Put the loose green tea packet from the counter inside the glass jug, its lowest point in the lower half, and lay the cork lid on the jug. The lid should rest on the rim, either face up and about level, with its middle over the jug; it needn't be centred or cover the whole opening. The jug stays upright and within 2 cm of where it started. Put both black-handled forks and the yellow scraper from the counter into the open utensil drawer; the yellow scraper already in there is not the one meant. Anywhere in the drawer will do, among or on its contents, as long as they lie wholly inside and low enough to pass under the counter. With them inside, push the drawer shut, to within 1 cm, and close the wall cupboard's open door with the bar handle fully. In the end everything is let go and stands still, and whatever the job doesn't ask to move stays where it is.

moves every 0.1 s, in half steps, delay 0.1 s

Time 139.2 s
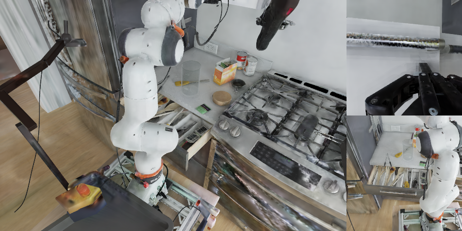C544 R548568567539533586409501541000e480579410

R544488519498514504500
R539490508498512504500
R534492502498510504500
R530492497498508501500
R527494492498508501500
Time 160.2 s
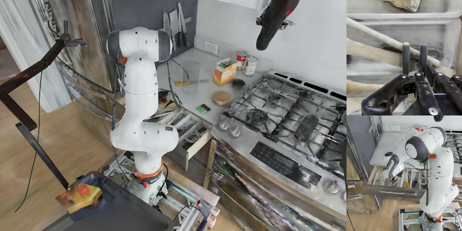C544 R457734495499600499430499428012e469583420

R505504514502494499490
R503504510
R500506507
R498504504
R497502500
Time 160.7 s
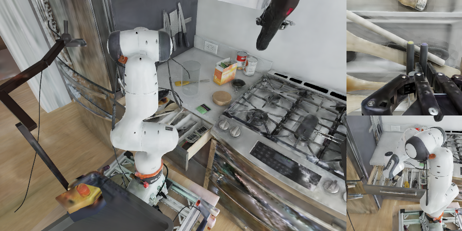C544 R458735496500600500432500427012e470583420

hold
hold
hold
hold
hold
R500498500500500500522
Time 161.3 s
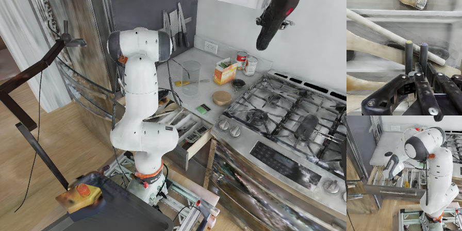C544 R458735496500600500432500426012e469583421

R500496500500500500522
R500496500500500500522
R500496500500500500515
R500496497500500500506
R500494497
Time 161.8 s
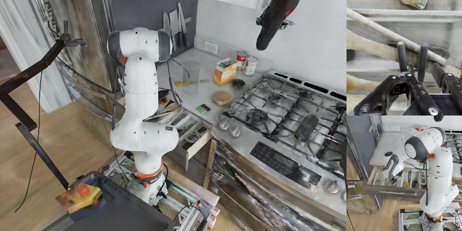C544 R458735497500600500432500426034e469583420

R503460500
R502426503
R519392528497490500500
R533370550492480499500
R550372577487472500500
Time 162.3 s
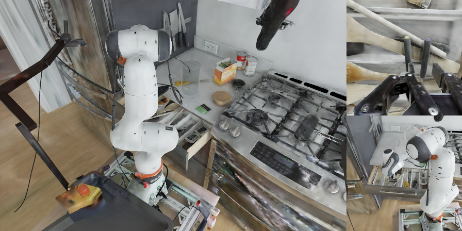C544 R460726500501600501435502424033e469581417

R559384596483466500500
R567406607481464502500
R571422615481464502500
R576440623481464502500
R584452629481464502500
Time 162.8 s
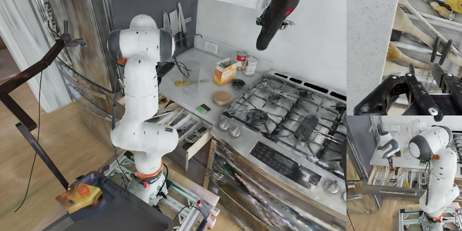C544 R472703518504600496453498412033e472581416

R594464632481464502500
R602470633482464503500
R610478630485464504500
R616484628486464505500
R625490621488462507500
